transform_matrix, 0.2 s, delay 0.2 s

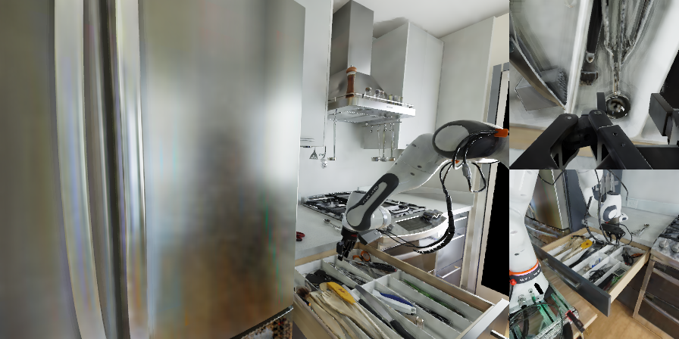R 618 -5 -58, 18 5 -98, -24 97 1, 45. Camera -52 720 450, 93 -35 -9, -35 -94 2
matrix: -0.953 -0.244 0.177 0.618 -0.238 0.970 0.055 -0.005 -0.185 0.010 -0.983 -0.058; gripper: 0.045

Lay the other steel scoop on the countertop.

matrix: -0.948 -0.249 0.200 0.620 -0.244 0.969 0.051 -0.005 -0.207 -0.001 -0.978 -0.066
